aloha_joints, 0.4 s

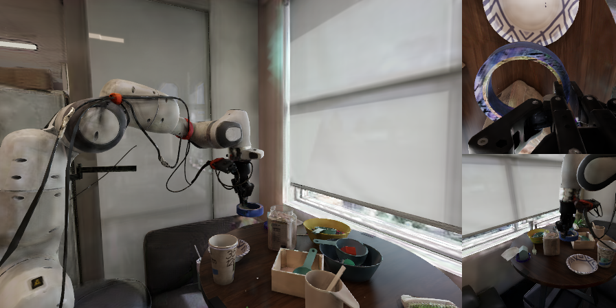R joints 23 6 -4 -99 0 111 18, 587 194 178, 11 3 -99, -1 100 3, 13. Camera 161 -556 423, 45 89 -7, 89 -45 -1
[0.395, 0.101, -0.078, -1.729, -0.002, 1.935, 0.321, 0.14]

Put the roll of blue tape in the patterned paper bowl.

[0.426, -0.030, -0.063, -2.015, -0.056, 2.085, 0.477, 0.00]
